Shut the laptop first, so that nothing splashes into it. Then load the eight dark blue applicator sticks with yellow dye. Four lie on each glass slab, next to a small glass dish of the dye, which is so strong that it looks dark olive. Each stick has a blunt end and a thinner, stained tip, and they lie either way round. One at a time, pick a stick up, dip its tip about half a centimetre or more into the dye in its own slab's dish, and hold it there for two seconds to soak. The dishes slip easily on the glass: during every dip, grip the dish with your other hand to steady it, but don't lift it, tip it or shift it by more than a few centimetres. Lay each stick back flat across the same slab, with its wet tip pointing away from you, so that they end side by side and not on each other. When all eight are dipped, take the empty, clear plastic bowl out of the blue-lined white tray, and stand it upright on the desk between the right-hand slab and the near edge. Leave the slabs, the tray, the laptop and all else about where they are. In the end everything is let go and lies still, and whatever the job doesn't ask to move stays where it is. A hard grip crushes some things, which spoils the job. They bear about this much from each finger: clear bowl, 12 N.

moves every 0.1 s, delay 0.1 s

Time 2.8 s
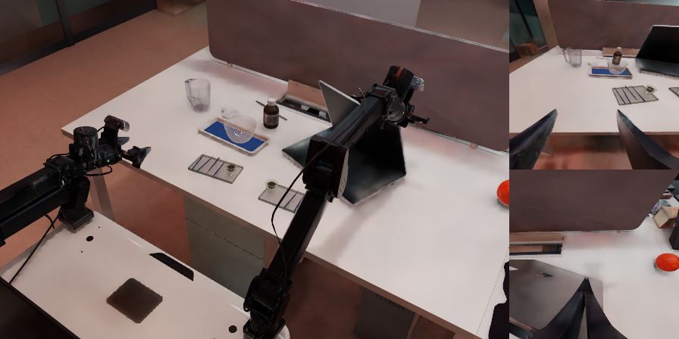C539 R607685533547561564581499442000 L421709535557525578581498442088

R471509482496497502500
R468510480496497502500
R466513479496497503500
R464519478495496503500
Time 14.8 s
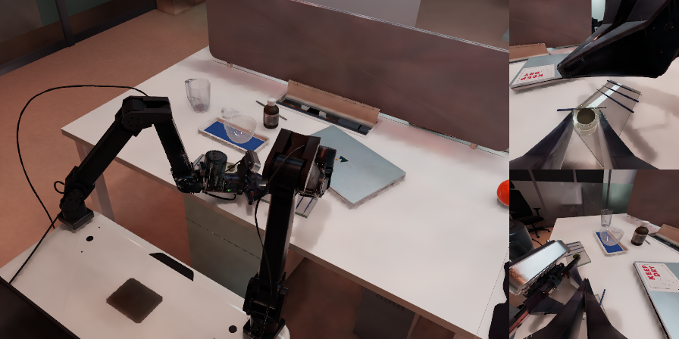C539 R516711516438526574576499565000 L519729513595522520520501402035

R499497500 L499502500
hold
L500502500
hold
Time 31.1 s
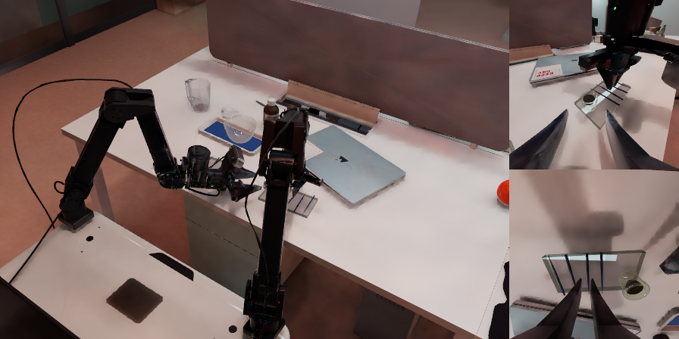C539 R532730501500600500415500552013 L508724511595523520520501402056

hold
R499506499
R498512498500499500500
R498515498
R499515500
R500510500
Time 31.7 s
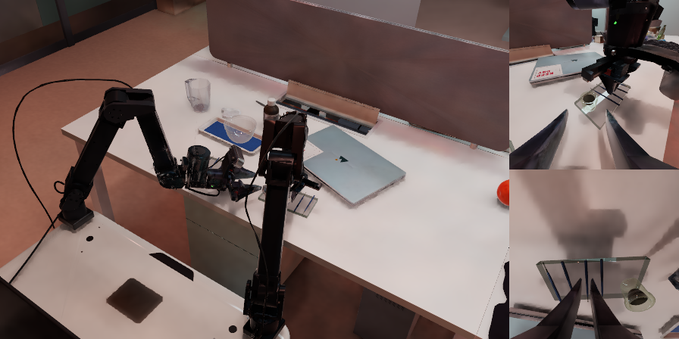C539 R531734500499600500414500552013 L508724511595523520520501402056

R500506500
R500505500500500500486
R500505500500500500486
R499505500
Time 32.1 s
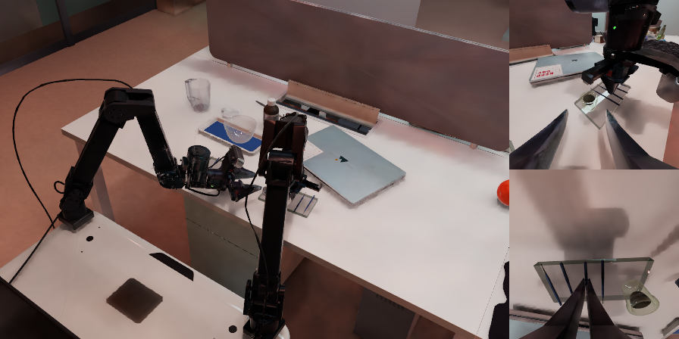C539 R531735500500600500414500552003 L508724511595523520520501402056

R499505500
R499505500
R499505500
R499505500
R499505500
R499493500 L509508502
R499481500 L518516504
R496471502499510511498 L520519504
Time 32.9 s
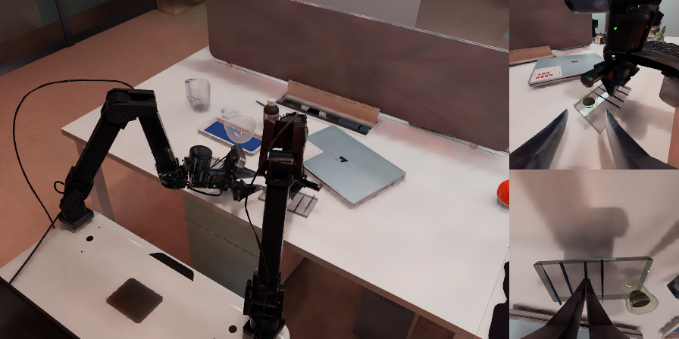C539 R531734501500600501414499552003 L511724512595522520520501402056

R492467503497521520498 L518514504
R489470504496531531498 L516508503
R486474503494537537498 L515508503
R483476506494539540498 L508508502
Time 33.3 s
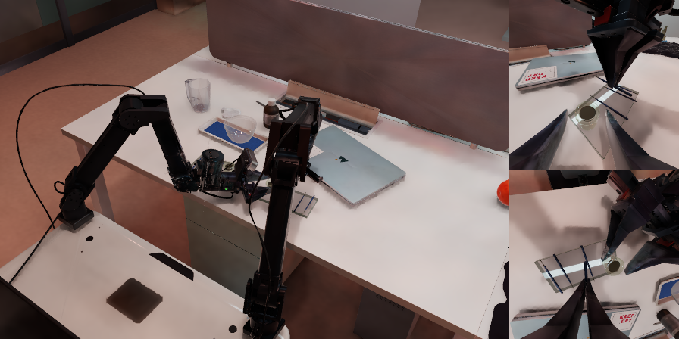C539 R528722504473596504435479573003 L518727513596521520520501402056

R483476509495540541498 L502508500
R482480511495539540498 L499507500499500502471
R485481513496538538498 L499506500499500502471
R488483514498535534498 L499506499499500501483
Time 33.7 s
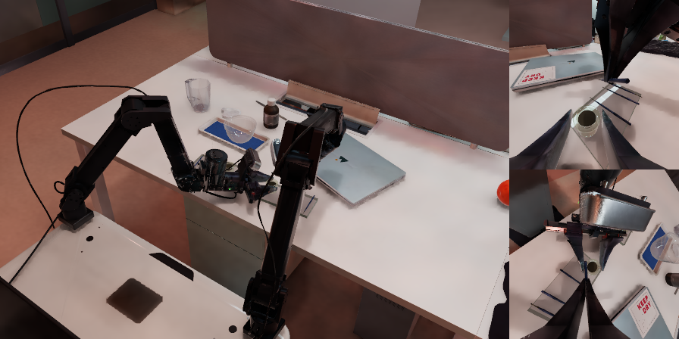C539 R522716507436574522493466594003 L520728514596522520520501402039

R490485515499532532498 L499506500500500501492
R493488514500527527498 L499505500500500501492
R495489514500523523498 L498506500499500502492
R497489512501519520499 L498505500
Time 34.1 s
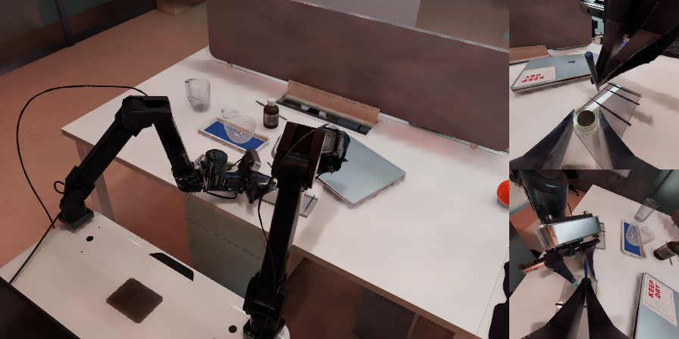C539 R518714510427550547541476588002 L520728514596521520520501402035

R497490511501517518499 L498505500
R497490510501515516498 L498505500
R497489510501514515498 L499505500
R497489509501514515498 L499505500
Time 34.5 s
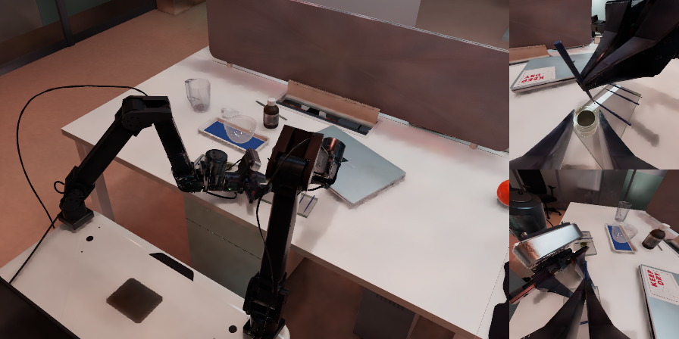C539 R517713513431536563563489576002 L520728514596521519520501402035

R498490509501514515498 L499505500
R501491508502510509498 L499504500
R503491506502505504498 L499504500
R503494503 L499504500
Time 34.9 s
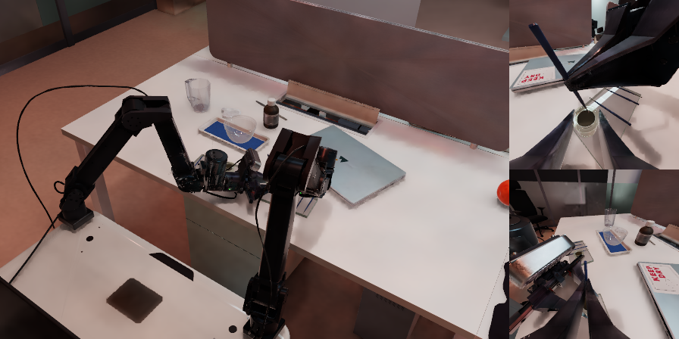C539 R516712515435526572574499567002 L520728514596521519520501402035

R502496502 L499504500
R502496502 L499504500
R502496502 L499504499
R502497501 L499504499
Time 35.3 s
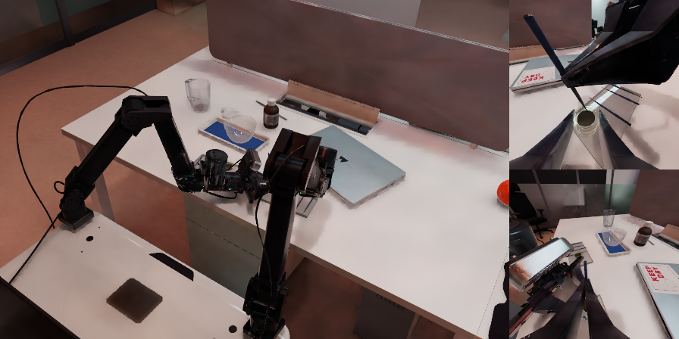C539 R516711515436526572575500566002 L520728514596521519520501402035

R501497501 L499503500
L499503500
L499503500
L499502500
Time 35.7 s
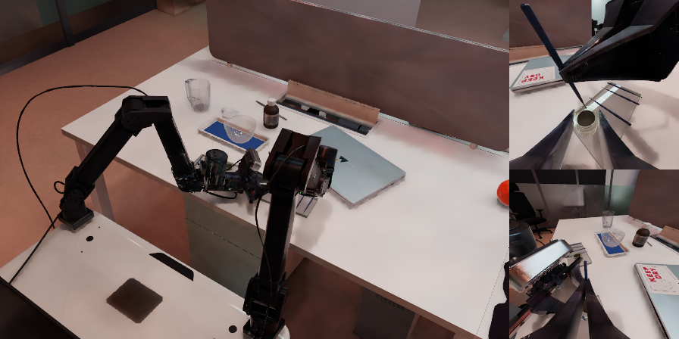C539 R516711516436525573575499566002 L520728514596521519520501402035

L499502500
L499502500
L499502500
L499502500
L499502500
L499502500
R498507500 L500501500
R496513500
R496516500
R498515500
R500513500
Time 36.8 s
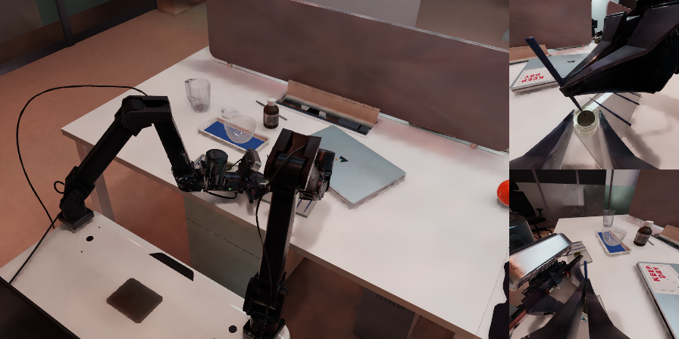C539 R515714516436525573575498566002 L520728514596522519520501402035

R500514499
R499511499
R499506499
R500503499
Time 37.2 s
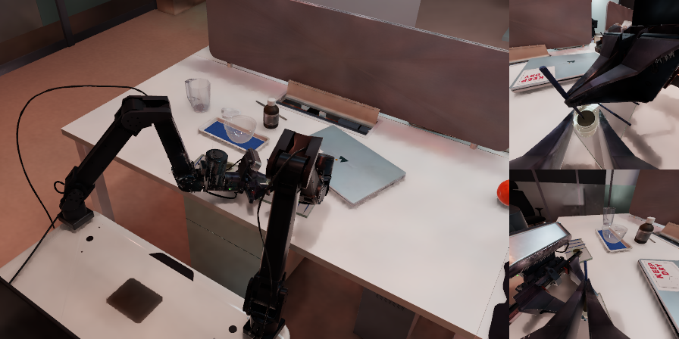C539 R515717516436525573575498566002 L520728514596522519520501402035

R500504499
R500504499
R500504499
R500503499
R500502500
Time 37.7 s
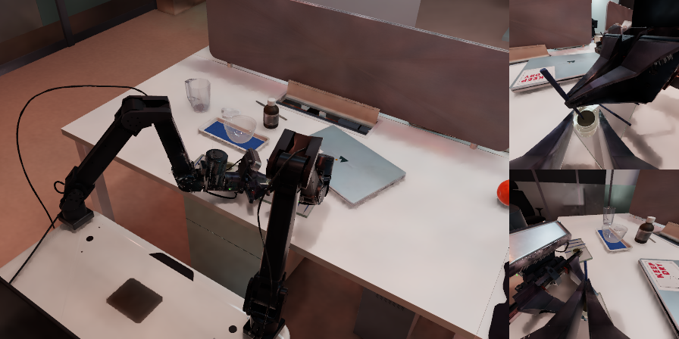C539 R515717516436525573575498566002 L520728514596522519520501402035

hold
hold
hold
hold
hold
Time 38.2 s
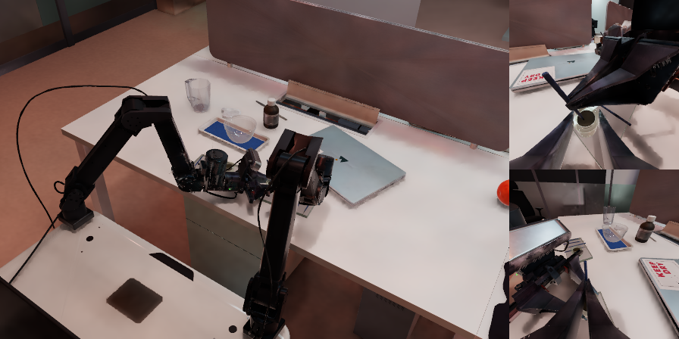C539 R515718516436525573575499566002 L520728514596522519520501402035

hold
hold
hold
hold
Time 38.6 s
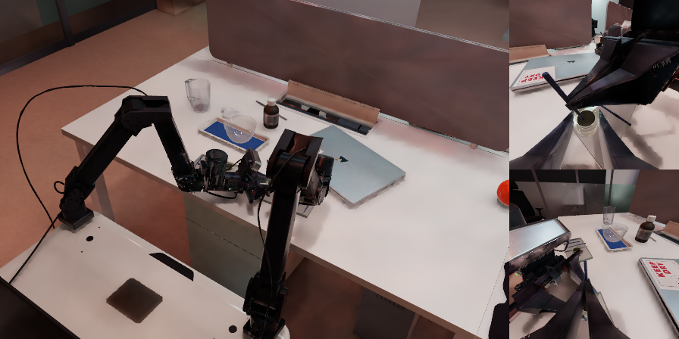C539 R515718516436525573575499566002 L520728514596522519520501402035

hold
hold
hold
hold
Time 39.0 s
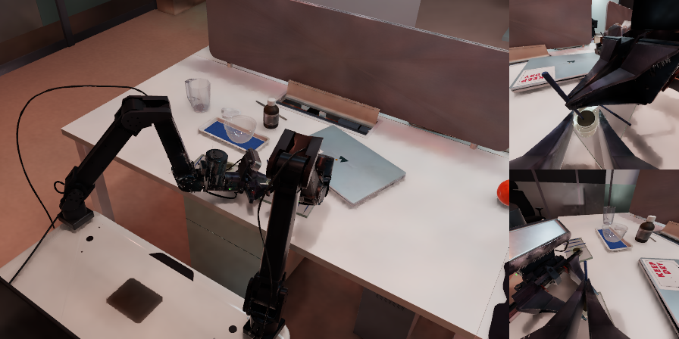C539 R515718516436525573575499566002 L520728514596522519520501402035

hold
hold
hold
hold
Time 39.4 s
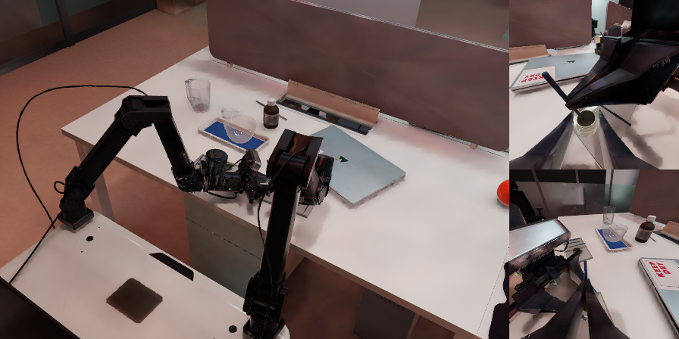C539 R515718516436525573575499566002 L520728514596522519520501402035

hold
hold
hold
hold
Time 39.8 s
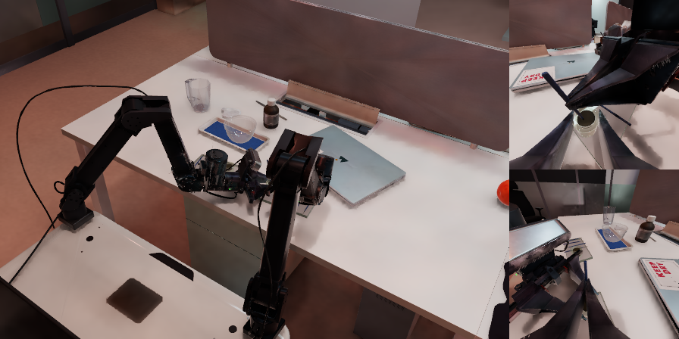C539 R515718516436525573575499566002 L520728514596522519520501402035

hold
R500487499
R500475499500500499498
R502477498502494494498
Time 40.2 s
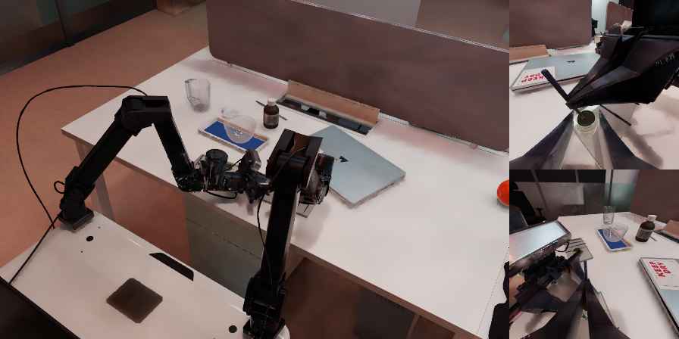C539 R515716516436526573575500566002 L520728514596522519520501402035

R503489496502489489498
R502502492500486487498
R501504490500485487499
R500506490501484487499
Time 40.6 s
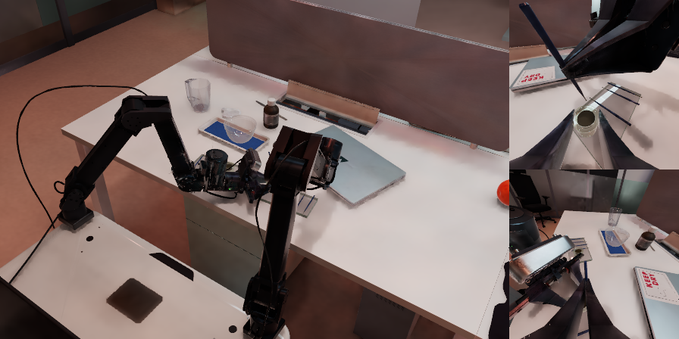C539 R517710516433532567568490573002 L520728514596522519520501402035

R501507489501484487499
R501506489501483486499
R502506488501482484499
R504508487501479480499
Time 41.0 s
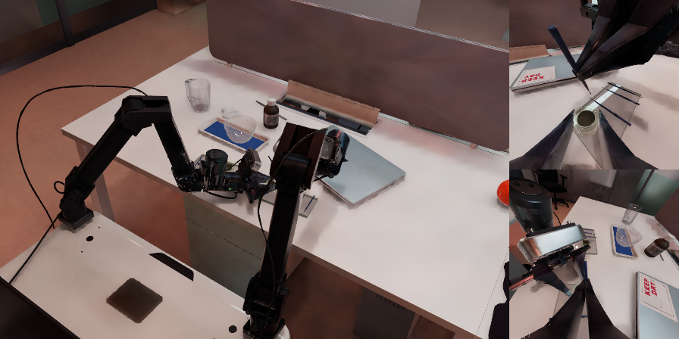C539 R518712514427544552546477585002 L520728514596522519520501402035

R505509485501477478499
R507512483502472474499
R508513482502468470499
R509515480502464467499
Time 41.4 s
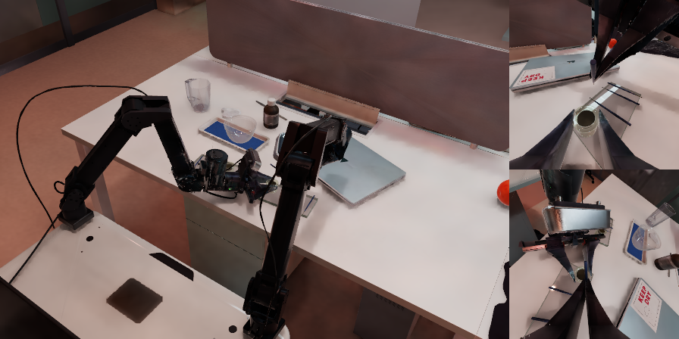C539 R522715511431565532509464593002 L520728514596522519520501402035

R510516479501462466499
R512518479501462465499
R514518481501462464499
R516517483502461463499
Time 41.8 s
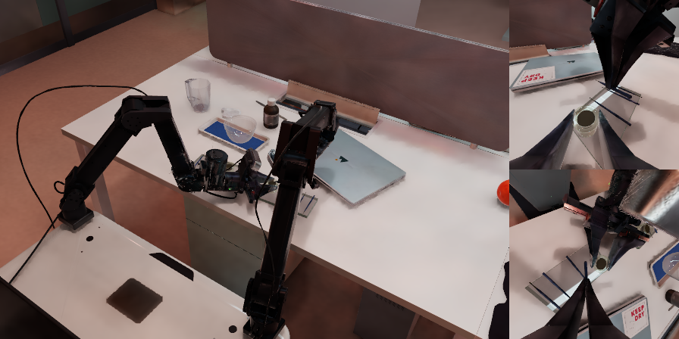C539 R526722505457590507451470582002 L520728514596522519520501402035

R517515484503461463499
R512519490503471472499
R507523497502480481499
R503521500501490490498
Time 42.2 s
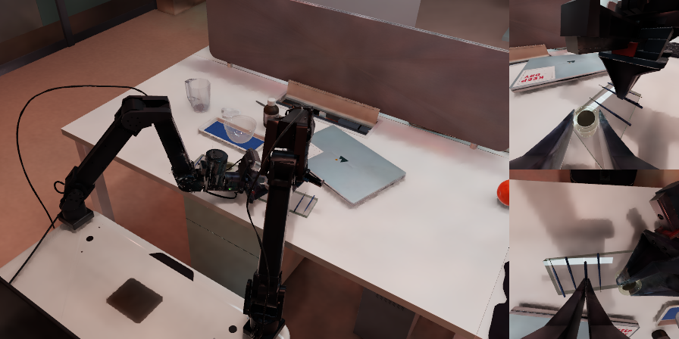C539 R531730500493600499415494552002 L520728514596522519520501402035

R500515501501496495499
R500508500
R501503498
R501501497498500499514
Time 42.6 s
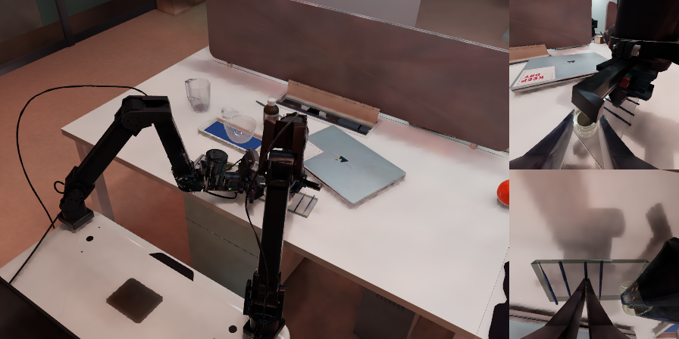C539 R531734501498600501412498547002 L520728514596522519520501402035

R501501497498500499512
R501501496498500499509
R501501496
R501501496
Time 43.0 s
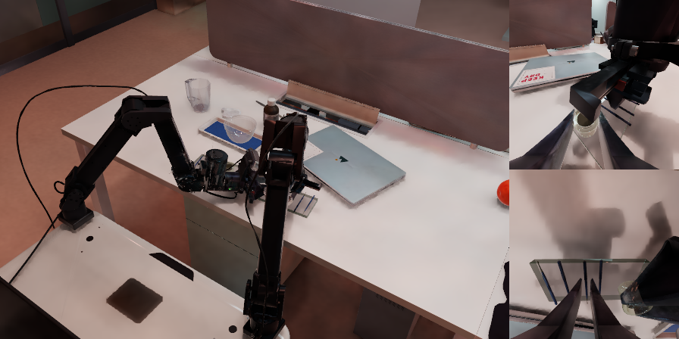C539 R531735501498600502412498547013 L520728514596522519520501402035

R501501496
R504489495
R507478493
R513482493501497500500
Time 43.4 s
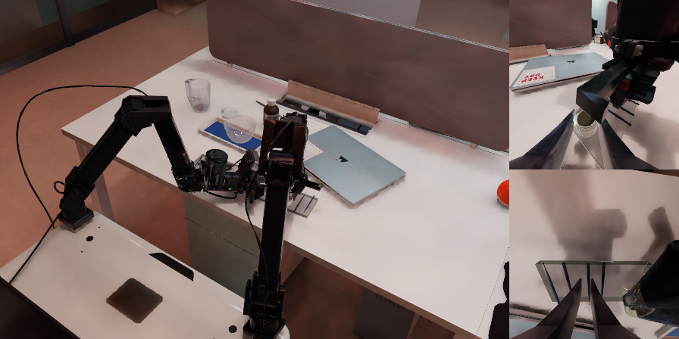C539 R531733499499600499412500547013 L520728514596522519520501402035

R519492493502494500500
R513500496501495500500
R504499501501497500500
R497497504502498501500
